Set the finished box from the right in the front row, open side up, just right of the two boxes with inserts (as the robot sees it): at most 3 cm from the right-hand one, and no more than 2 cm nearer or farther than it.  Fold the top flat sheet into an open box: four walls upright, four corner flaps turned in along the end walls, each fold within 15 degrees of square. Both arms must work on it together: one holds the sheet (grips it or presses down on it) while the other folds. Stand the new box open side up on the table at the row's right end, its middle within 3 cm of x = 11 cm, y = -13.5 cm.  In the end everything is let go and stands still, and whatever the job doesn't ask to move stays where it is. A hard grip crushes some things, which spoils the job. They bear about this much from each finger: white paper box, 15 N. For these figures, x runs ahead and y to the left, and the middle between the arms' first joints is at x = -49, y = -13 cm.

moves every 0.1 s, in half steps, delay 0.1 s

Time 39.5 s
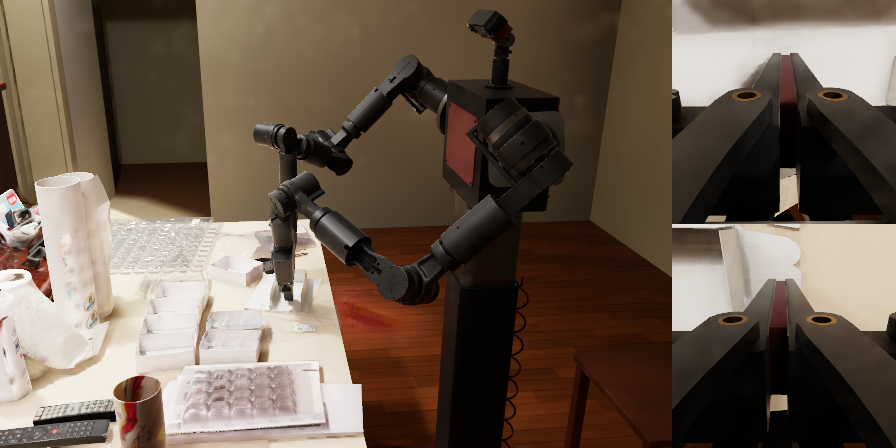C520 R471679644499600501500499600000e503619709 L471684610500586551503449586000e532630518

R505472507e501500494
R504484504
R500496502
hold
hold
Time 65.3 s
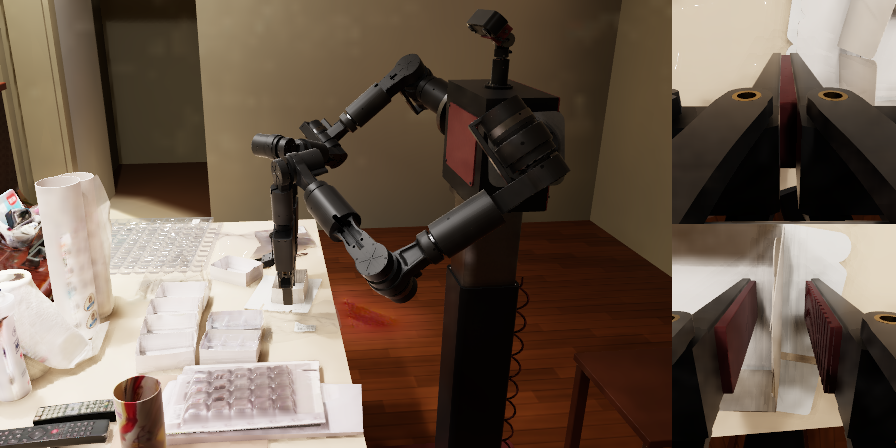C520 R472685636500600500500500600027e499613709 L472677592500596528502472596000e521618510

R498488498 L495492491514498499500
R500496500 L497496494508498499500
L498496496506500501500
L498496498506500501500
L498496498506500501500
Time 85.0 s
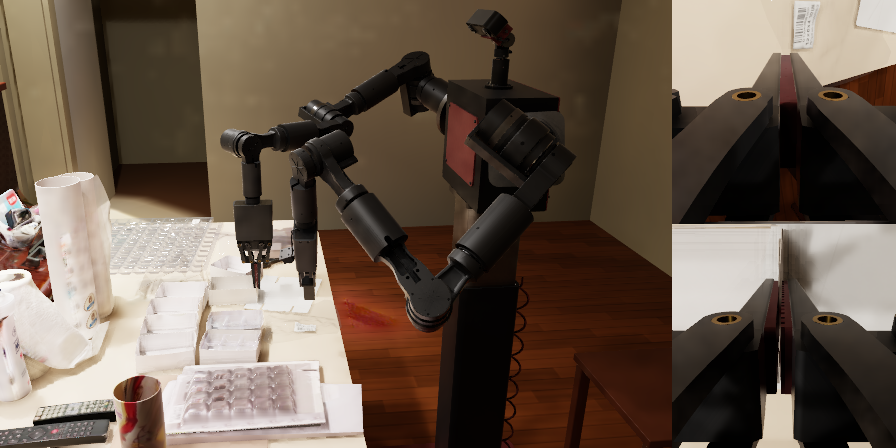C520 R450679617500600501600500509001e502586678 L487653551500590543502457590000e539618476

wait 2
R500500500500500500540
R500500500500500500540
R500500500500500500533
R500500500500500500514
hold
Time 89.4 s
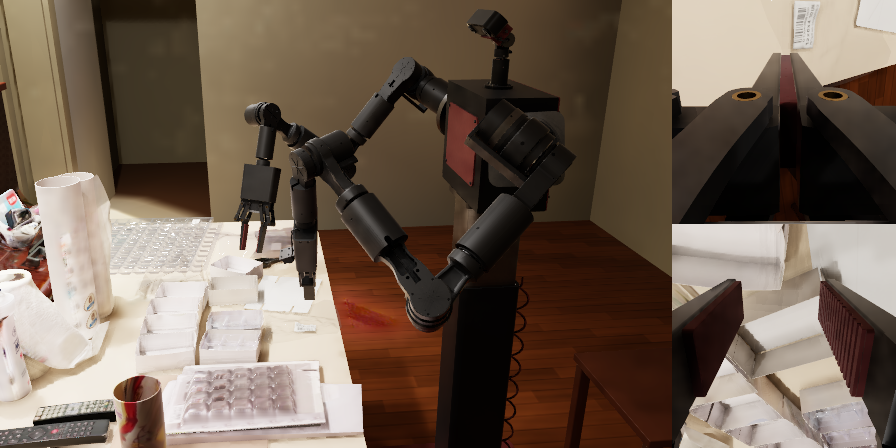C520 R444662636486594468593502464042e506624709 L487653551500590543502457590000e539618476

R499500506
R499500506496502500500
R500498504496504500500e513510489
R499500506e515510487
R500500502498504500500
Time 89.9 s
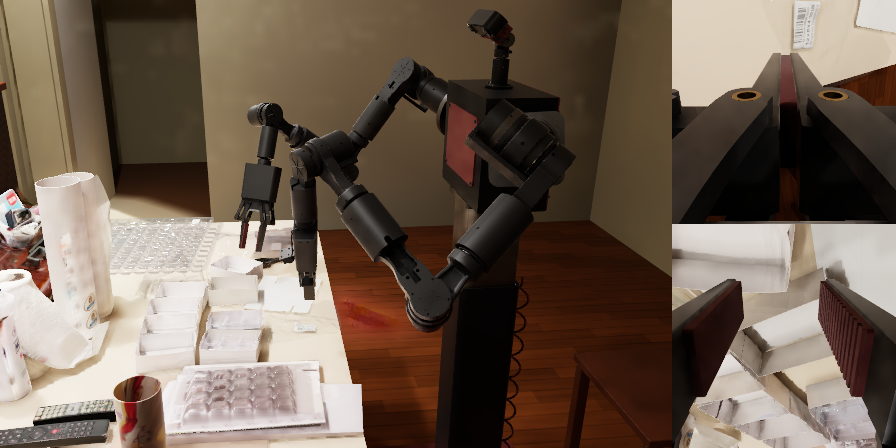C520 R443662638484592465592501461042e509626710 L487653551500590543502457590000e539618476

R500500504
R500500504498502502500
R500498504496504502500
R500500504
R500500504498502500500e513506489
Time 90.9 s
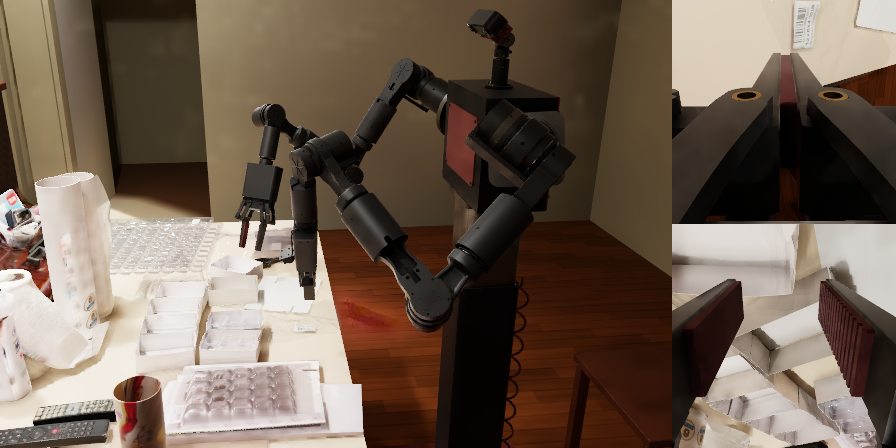C520 R443662639482591463590500457042e512629708 L487653551500590543502457590000e539618476

hold
R504510500498502500485
R508522499500504500485
R510530499500504500489
R508528499
R508528499
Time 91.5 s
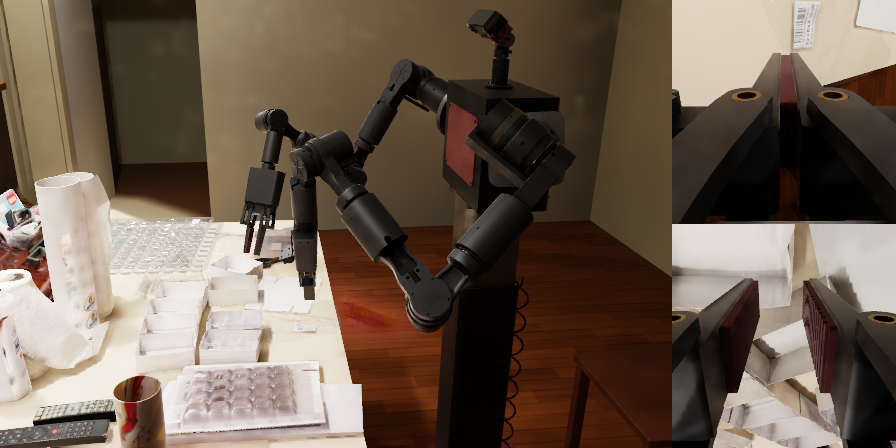C520 R444666640482591463589500455025e515631708 L487653551500590543502457590000e539618476

R508526499500502500500
R508524499e523512494
R506516499e517508492
R502514498
R500516500
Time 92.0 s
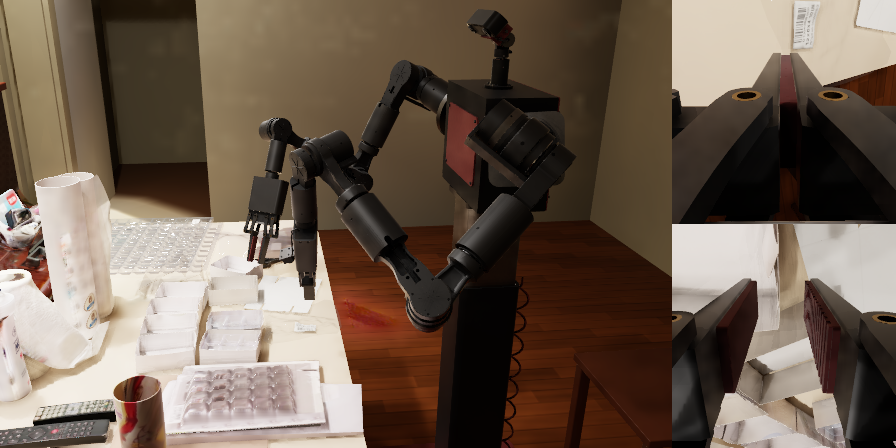C520 R446672639481591463589500455026e520634708 L487653551500590543502457590000e539618476

R500518502
R500516502
R500514500
R502512500
R502512500
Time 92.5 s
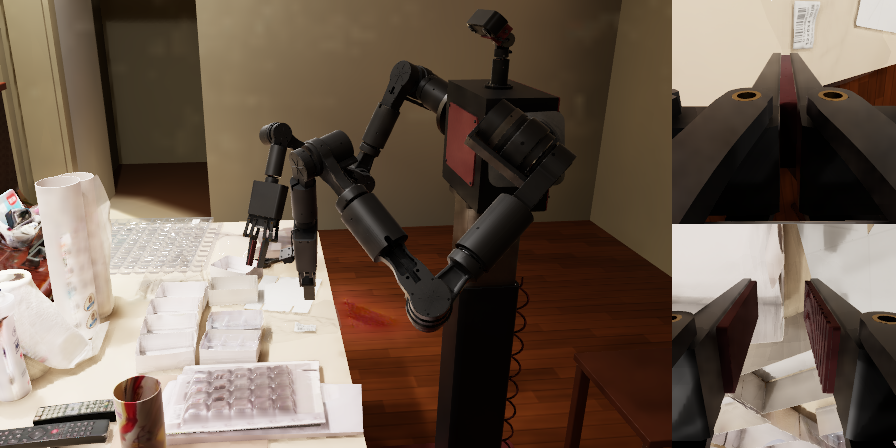C520 R445675639481591463589500454026e521635709 L487653551500590543502457590000e539618476

R500512500
R500510500
R500508500
R500506500
R500506500
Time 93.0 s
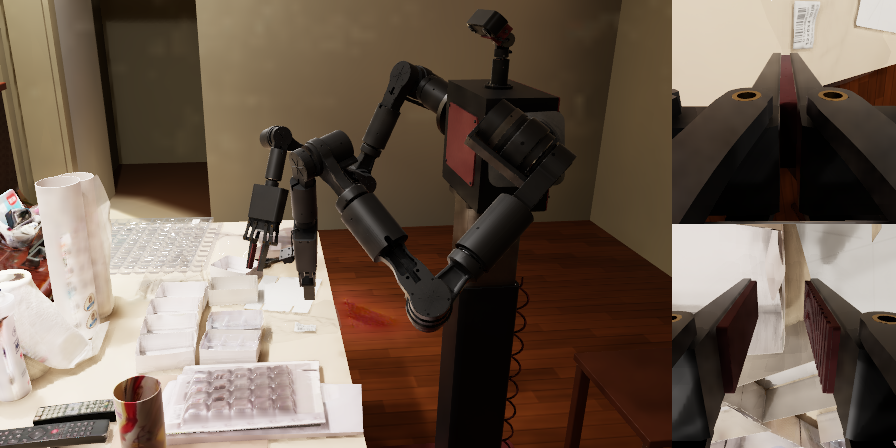C520 R445677639481591463589500454026e522636710 L487653551500590543502457590000e539618476

R500506500
R500506500
R500506500
R502506500
R502506500
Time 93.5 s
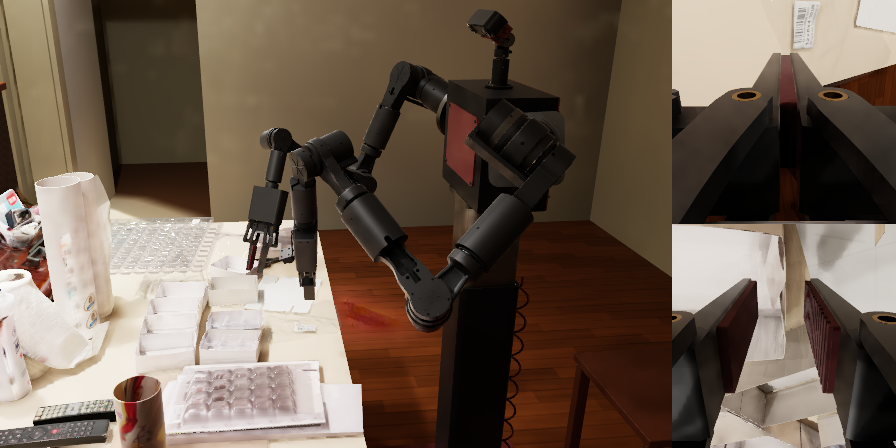C520 R445678639481591463589500454026e522636710 L487653551500590543502457590000e539618476

R500506500
R500504500
R500504500
R500506500
R500506500
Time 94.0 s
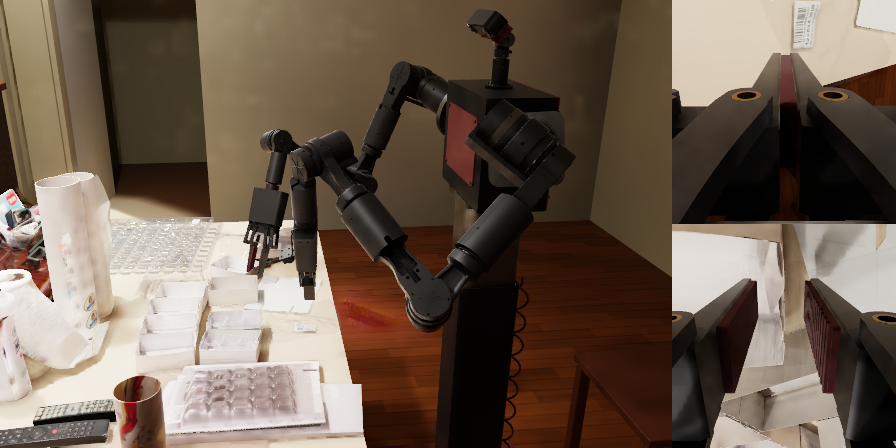C520 R445680639481591463589500454026e523637710 L487653551500590543502457590000e539618476

R500506500
R500504500e495500510
Re495500510
hold
hold
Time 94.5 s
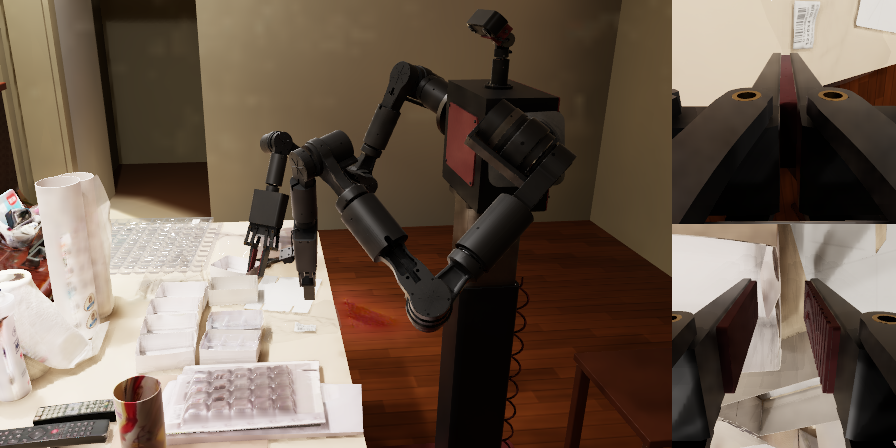C520 R446681639481591463589500455026e523637711 L487653551500590543502457590000e539618476

hold
R500500500500502500479
R500500500500502500479
R500500500500500500486
hold
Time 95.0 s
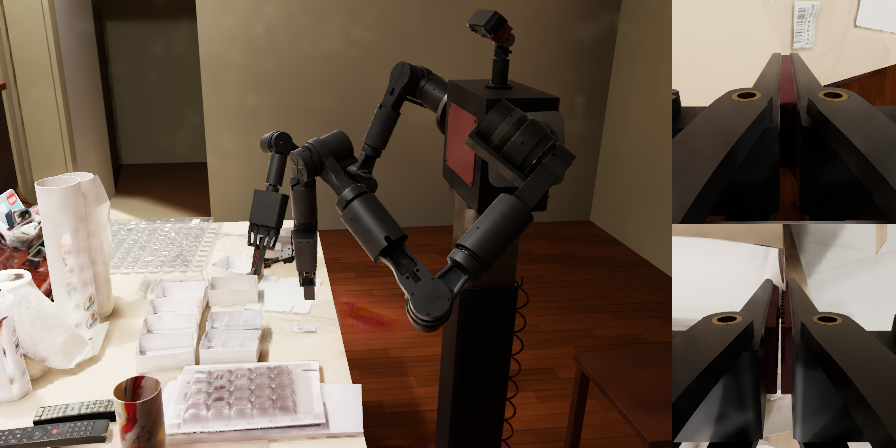C520 R446681639481591463589500454001e523637711 L487653551500590543502457590000e539618476

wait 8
R500494500
R500486500
R500478500
R500472500
R498470500
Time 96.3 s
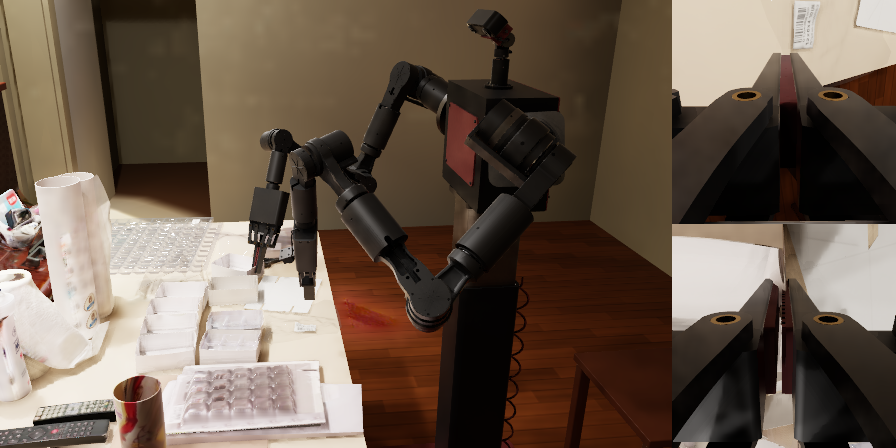C520 R446678639481591463589500454002e522636710 L487653551500590543502457590000e539618476

R498468500
R498476500
R498478500
R500474500
R500470500
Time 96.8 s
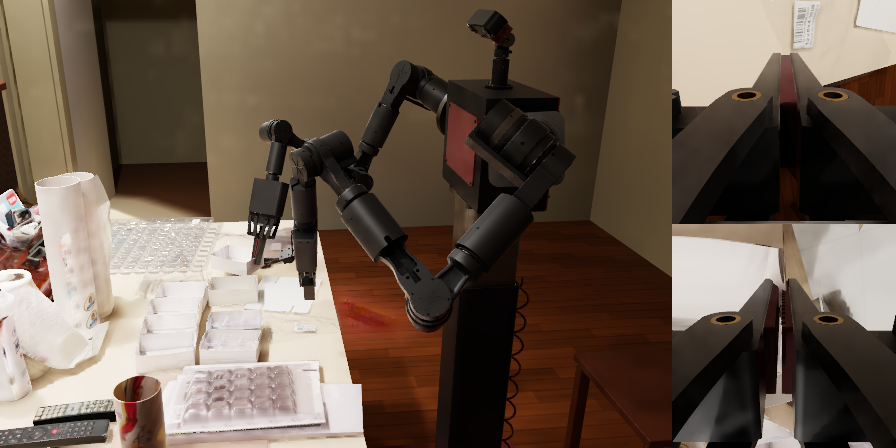C520 R446672639481591464589500454002e519634709 L487653551500590543502457590000e539618476

R500470500
R498472500
R498482500e497494486
R500494500e503498488
hold
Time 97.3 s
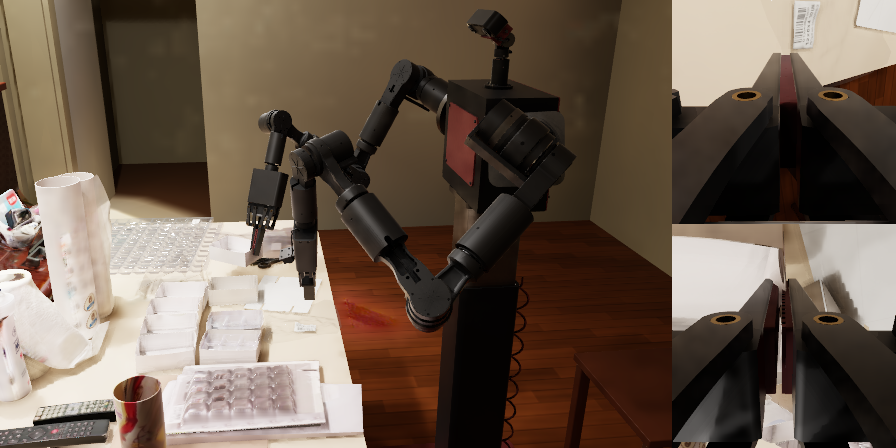C520 R446666639481591463589500454002e517632707 L487653551500590543502457590000e539618476

hold
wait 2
R501500488500496500500
R504500476500492500500
R507500471500490500500
R507500471500490500500
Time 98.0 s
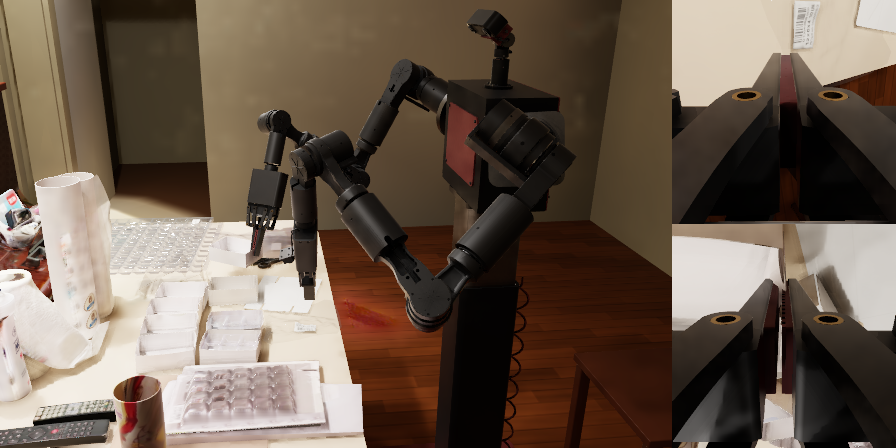C520 R446666637482591463590500457002e517631706 L487653551500590543502457590000e539618476

R507498471500490500500
R507498469500490500500
R504500476500494500500
R504500478500494500500
R505500474500490500500
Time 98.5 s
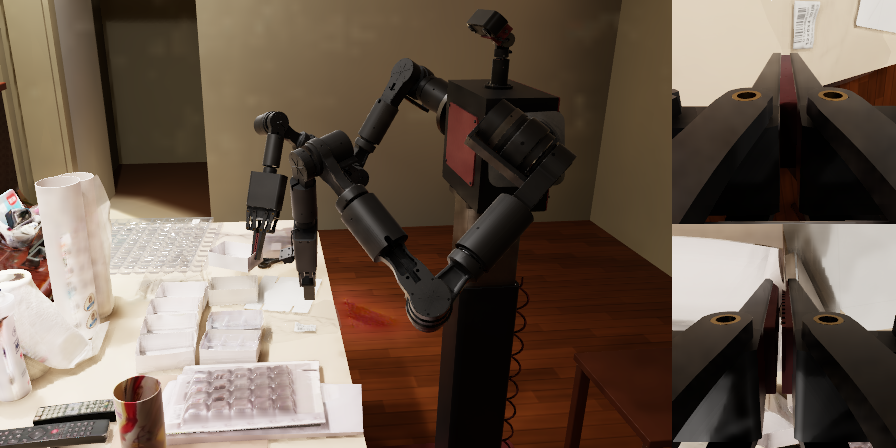C520 R447666630485591462593500464002e515629703 L487653551500590543502457590000e539618476

R507500471500490500500e486488499
R507498471500490500500e486488501
R507500473500490500500
R505500470500490500500
R504500478500494500500
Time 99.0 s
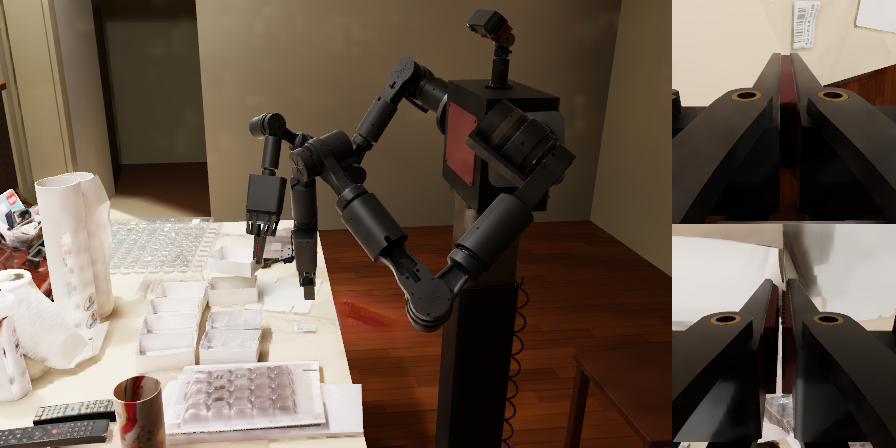C520 R449666623488591461596500472002e513626702 L487653551500590543502457590000e539618476

R504498478500494500500
R507500475500490500500
R507500471500490500500
R507498471498490498500
R507498471498490500500e484484496
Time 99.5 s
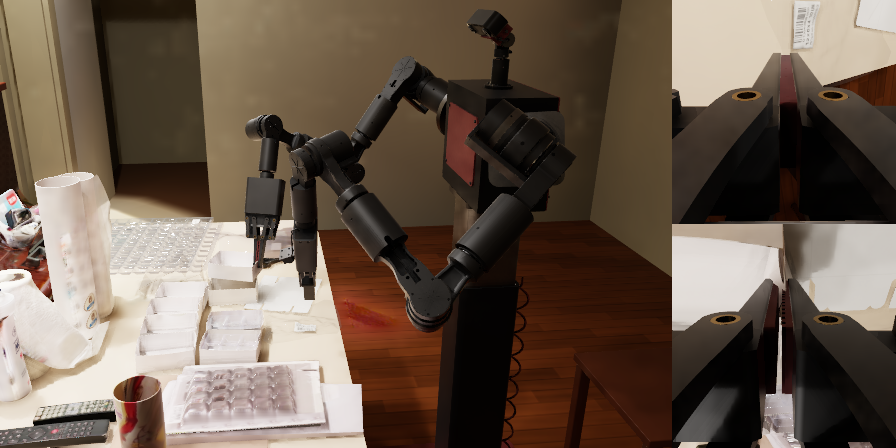C520 R451666617492591460598500480002e512623699 L487653551500590543502457590000e539618476

R505500470500492500500e484484496
R504500480502494500500
R504498478500492500500
R505500474500490500500
R507500471500490500500
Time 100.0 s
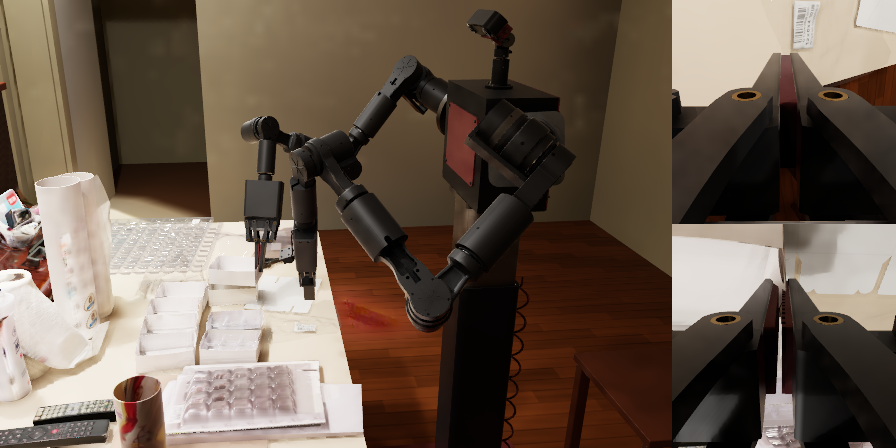C520 R452666610495591459599500488002e509620697 L487653551500590543502457590000e539618476

R507498471500490500500
R507498471500492500500
R507498471500492500500
R506500477500492500500e488484497
R504500478500492500500e486482497
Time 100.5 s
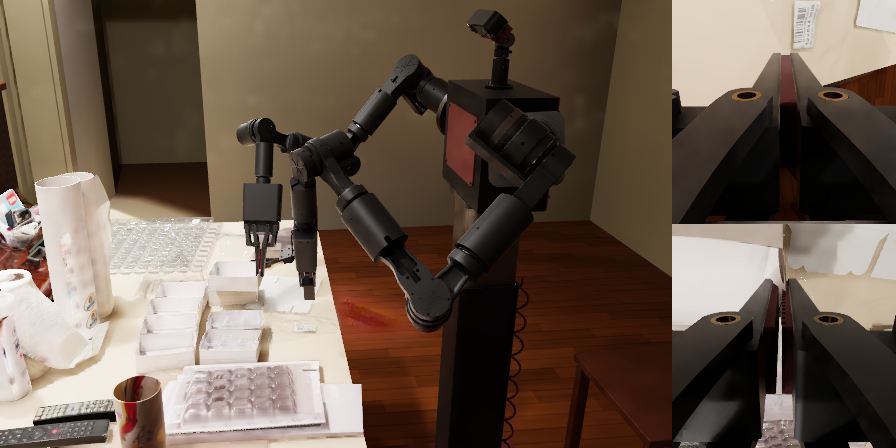C520 R455666602499591459600500497002e508615692 L487653551500590543502457590000e539618476

R504500476500490500500
R505500472500488500500
R507500471500488498500
R507498469500488498500
R504498478500492500500
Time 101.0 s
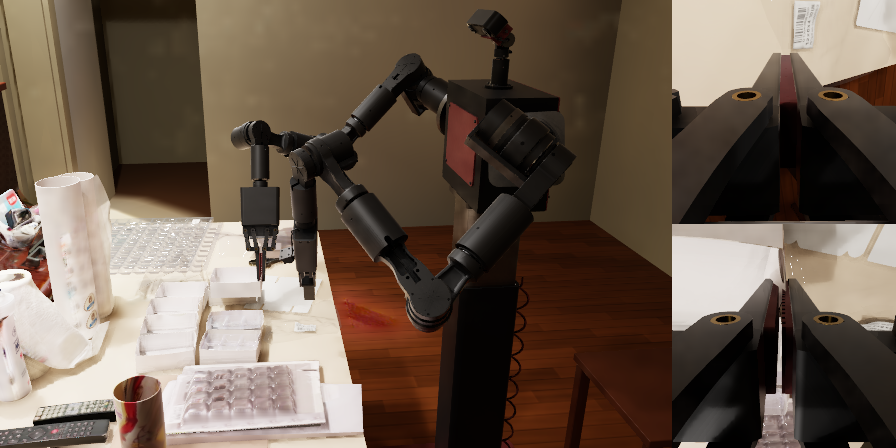C520 R455666597503591459600500506002e506610690 L487653551500590543502457590000e539618476

R503510488
R503522492
R503526492e499504508
R503524492e497504508
R501518494
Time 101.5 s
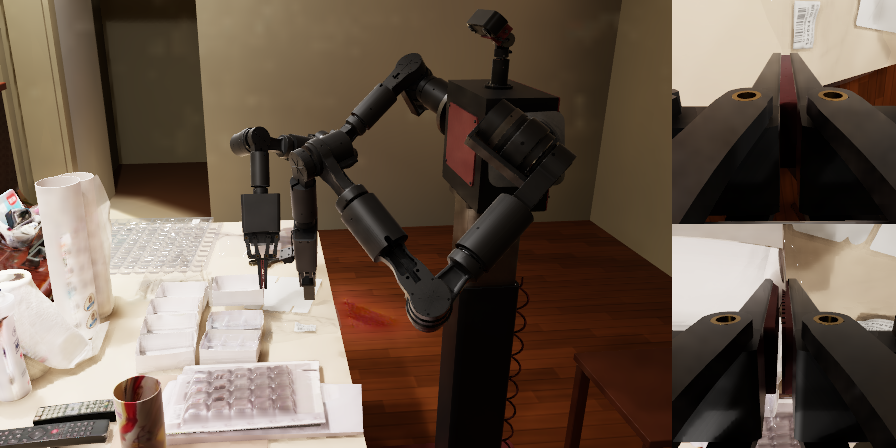C520 R457670593504591459600500510002e506608688 L487653551500590543502457590000e539618476

R500516498
R500518500
R500518500
R502516500
R500514500
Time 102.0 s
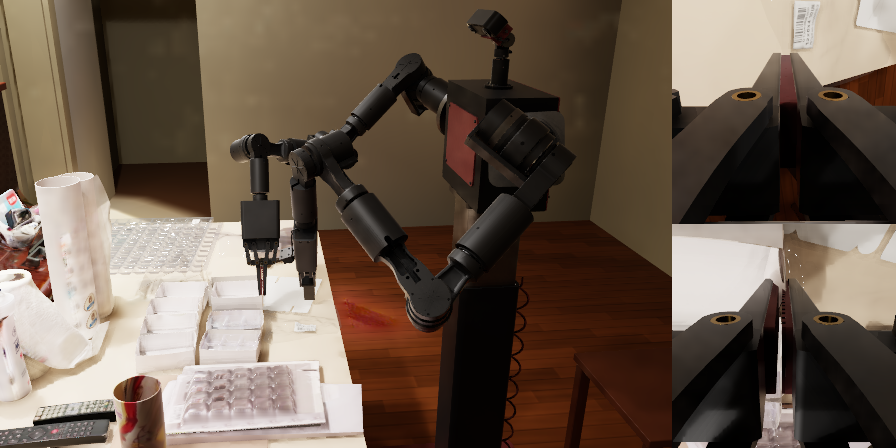C520 R456673593503591459600500509002e506609689 L487653551500590543502457590000e539618476

R500514500e495502512
R500512500e495502512
R500512502
R498508500
R500508500
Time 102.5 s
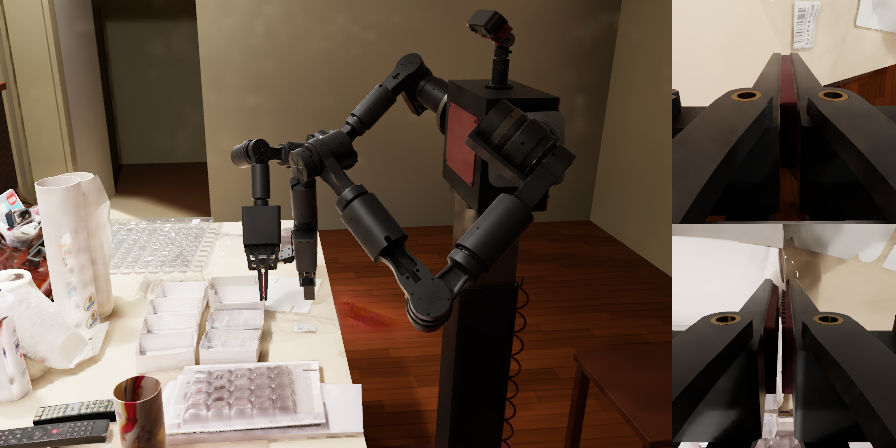C520 R457677592504591459600500509002e506610690 L487653551500590543502457590000e539618476

R500508500
R500508500
R500506500
R500506500
R500506500
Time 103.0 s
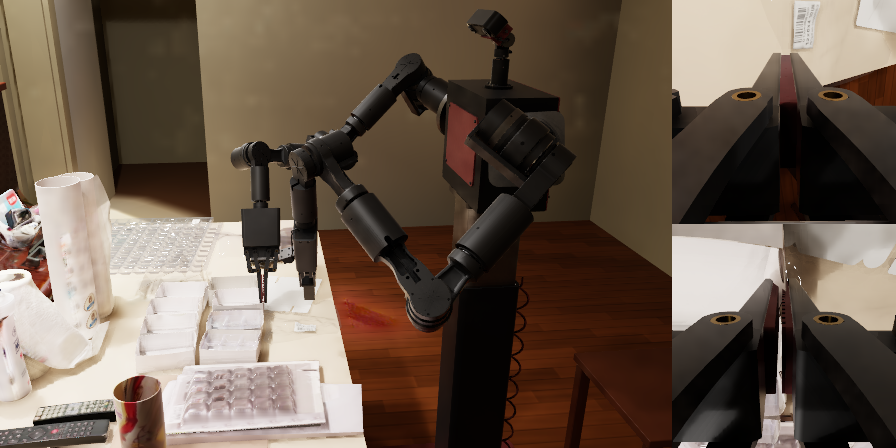C520 R456678592504591459600500509002e506610690 L487653551500590543502457590000e539618476

R500506500e493500511
R500504502e493500511
R498506504
R498506500
R500504500
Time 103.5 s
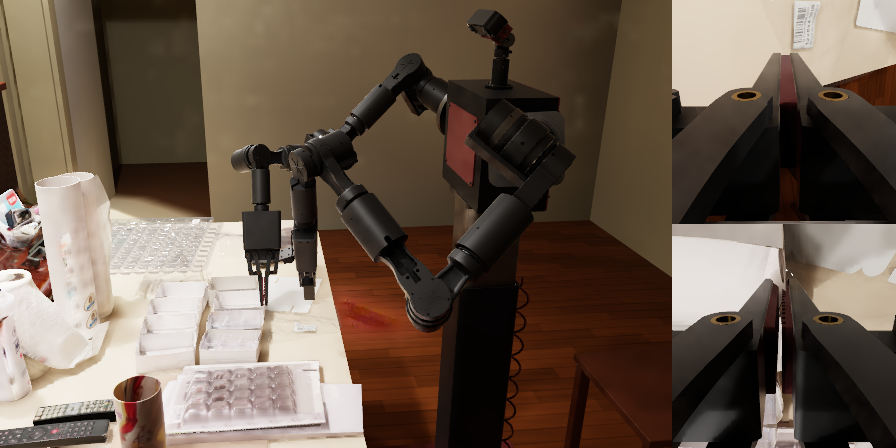C520 R457680593504591459600500509002e505610691 L487653551500590543502457590000e539618476

R500504500
R500504500
R500506500
R500504500
hold
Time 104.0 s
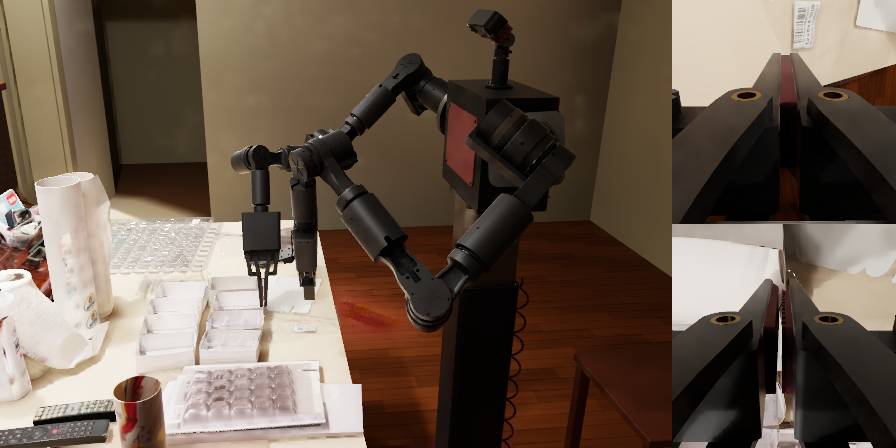C520 R456680592504591459600500509002e505610691 L487653551500590543502457590000e539618476

hold
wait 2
R500500500500500500526
R500500500500500500526
R500502500500500500520
R500500500500500500505
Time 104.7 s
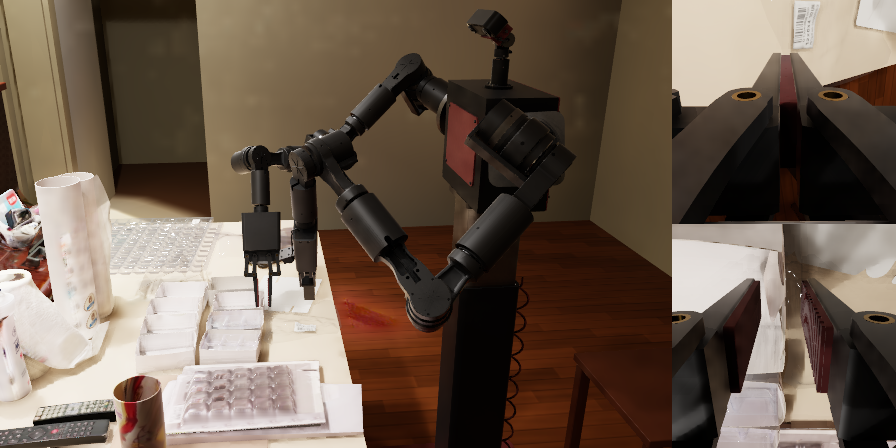C520 R456681592504591459600500509025e505610691 L487653551500590543502457590000e539618476

hold
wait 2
R500488500
R500476500
R500470500
R498470500
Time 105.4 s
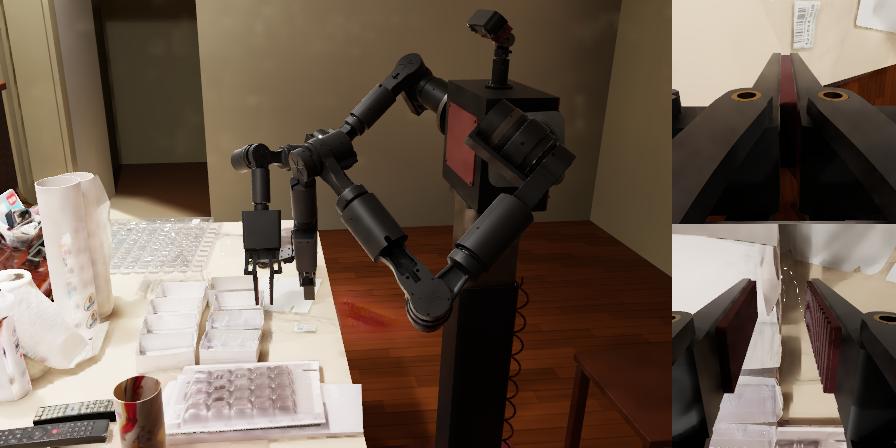C520 R457679593504591459600500509027e505610691 L487653551500590543502457590000e539618476

R498470500
R500476500
R501478506
R503478514
R502476518
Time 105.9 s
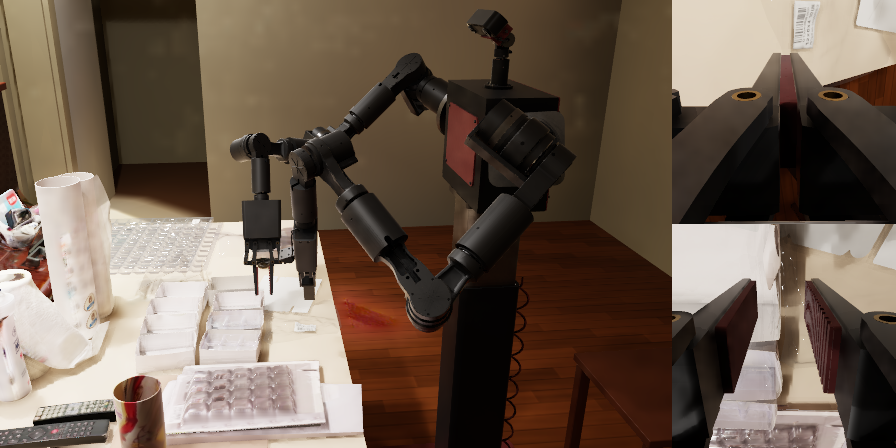C520 R457672593504591460600500510027e504609691 L487653551500590543502457590000e539618476

R504478519
R502476518
R503480514
R504484519
R506488525
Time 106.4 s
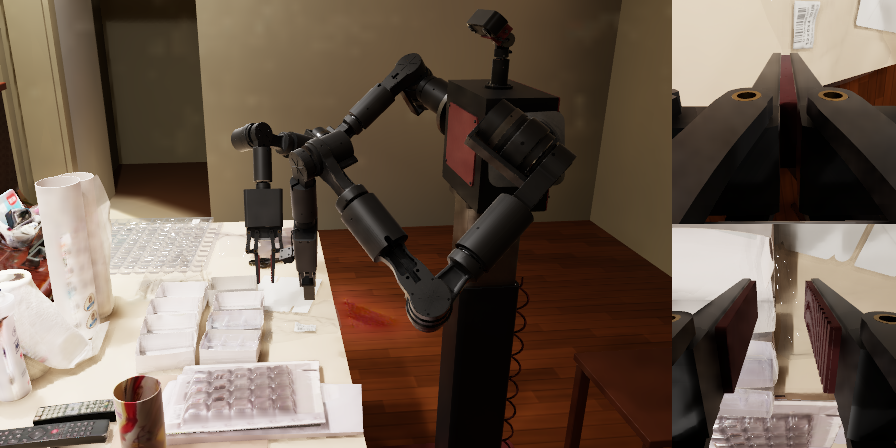C520 R458667598504591460600500510027e503610695 L487653551500590543502457590000e539618476

R503490526
R503490526
R505488527
R505488529
R505490529
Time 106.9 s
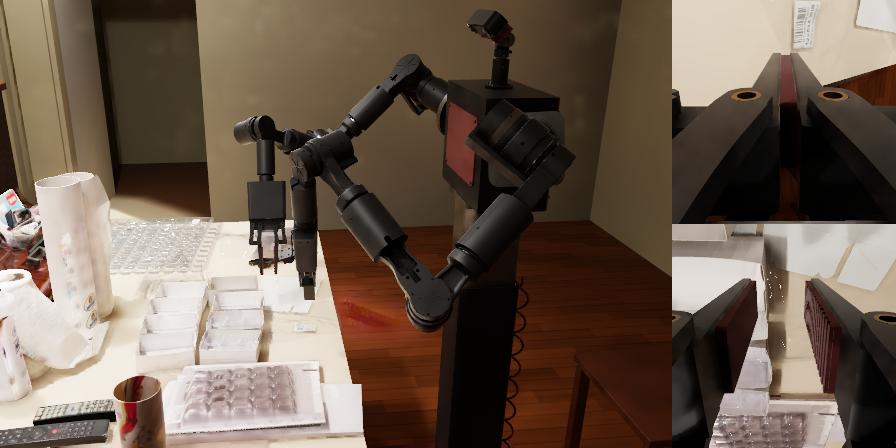C520 R460663605504591459600500510027e502613700 L487653551500590543502457590000e539618476

R502494516
R504494517
R506490523
R505488527
R503486526
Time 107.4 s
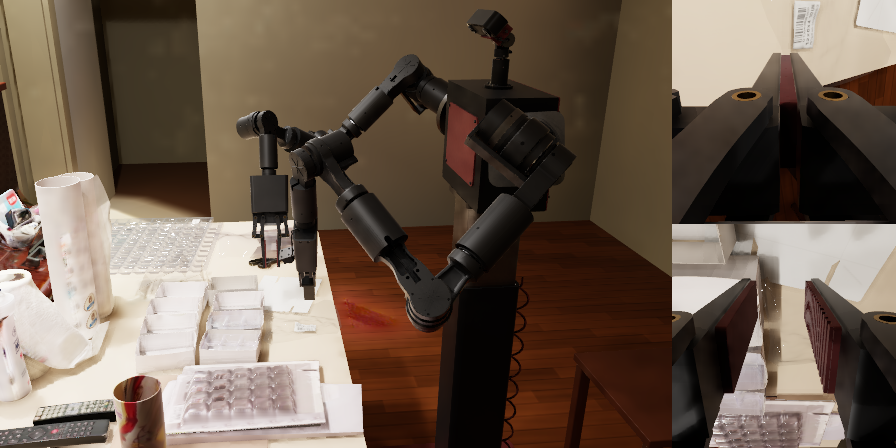C520 R461661610504591459600500510027e502615703 L487653551500590543502457590000e539618476

R505486527
R505488527
R505488527
R502492516
R501488512
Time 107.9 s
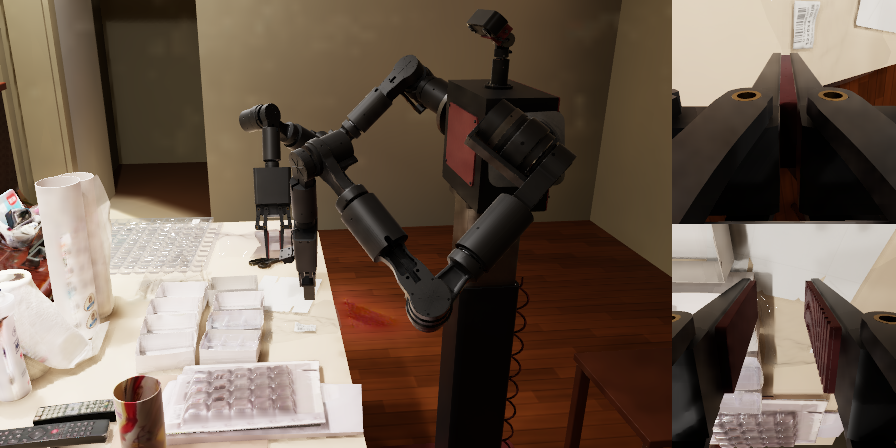C520 R462658616504591459600500509027e501617708 L487653551500590543502457590000e539618476

R503482514
R504478519
R504476519
R502476518
R502476518
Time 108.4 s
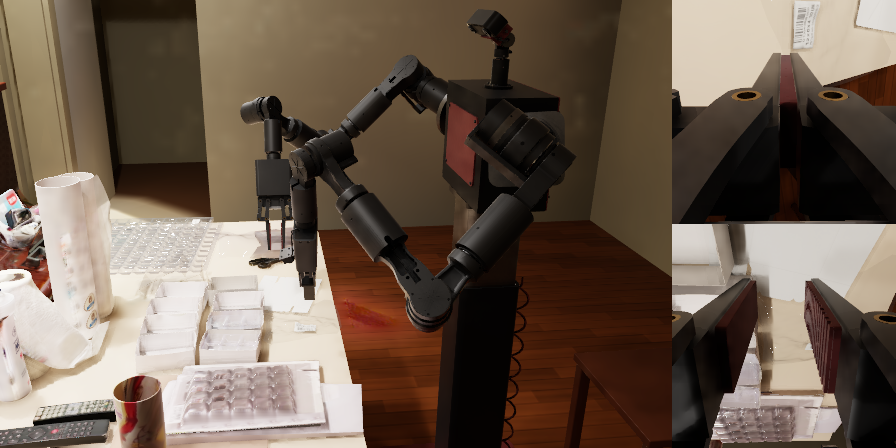C520 R463654620504591459600500509027e500616709 L487653551500590543502457590000e539618476

R502476516
R503476514
R503474512
R503472512
R503472512
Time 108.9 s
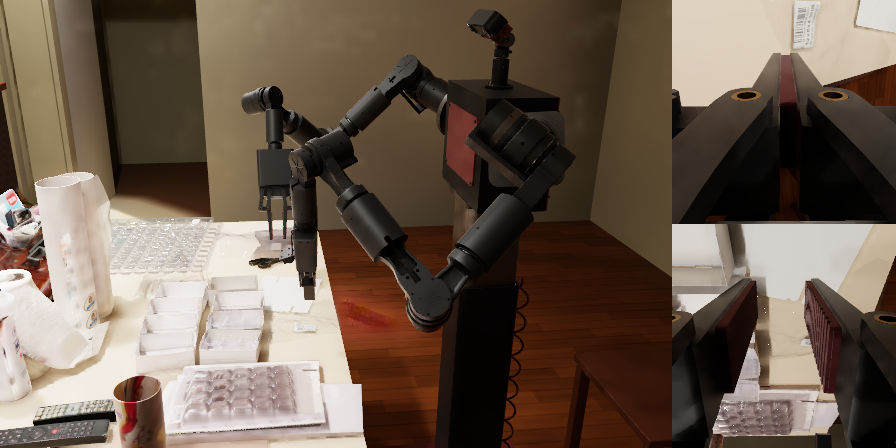C520 R464648624504591460600500509027e499615711 L487653551500590543502457590000e539618476

R501472512
R501472510
R501472512
R501482508
R500492502e505502492
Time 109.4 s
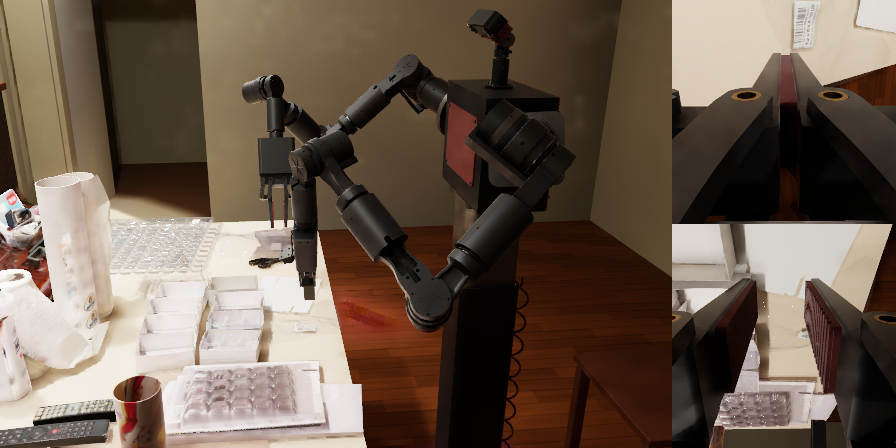C520 R464641627504591459600500509027e497613711 L487653551500590543502457590000e539618476

Re505504492
hold
hold
hold
hold
